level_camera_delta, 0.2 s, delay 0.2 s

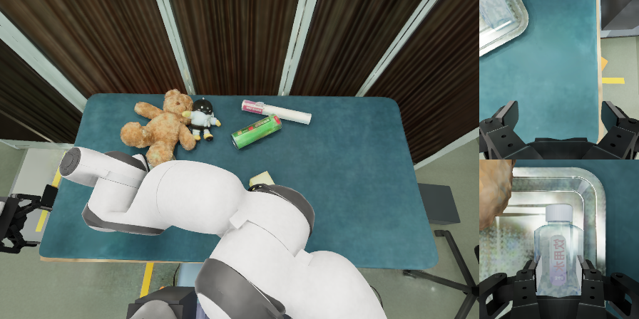R -325 794 220, 19 98 8, 42 0 -91, 36. L -564 663 74, 20 98 -2, -6 -1 -100, 85. Camera 835, -1 93 38, 100 1 0

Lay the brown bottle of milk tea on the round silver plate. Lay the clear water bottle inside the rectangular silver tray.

R500501500500501500532 L500500500500500500501
